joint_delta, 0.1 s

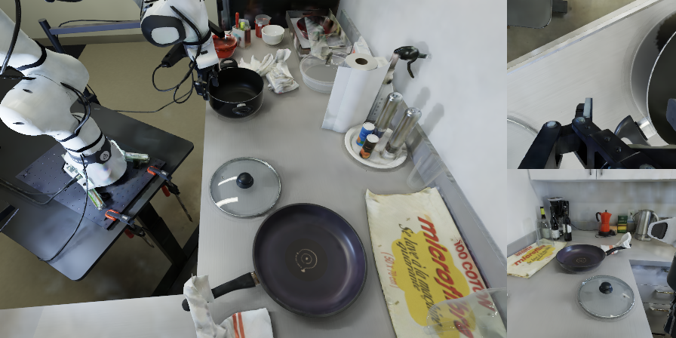R joints 17 -16 40 -151 23 143 33, 240 370 184, 0 13 -99, -10 99 13, 72. Camera 733 -277 778, -27 54 -80, 90 44 -1

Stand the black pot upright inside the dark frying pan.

R475582538535443543563501
